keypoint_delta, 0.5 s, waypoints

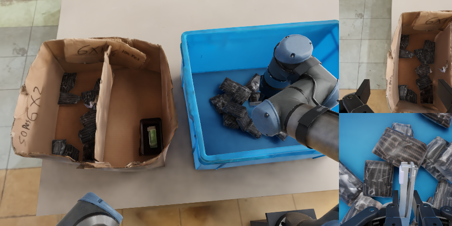R 364 757 357, 16 99 0, 3 -1 -100, 19. L -360 411 225, -6 88 47, 100 2 9, 88. Camera 836, 4 92 38, 100 -4 0

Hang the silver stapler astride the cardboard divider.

R505487501501500482500501521
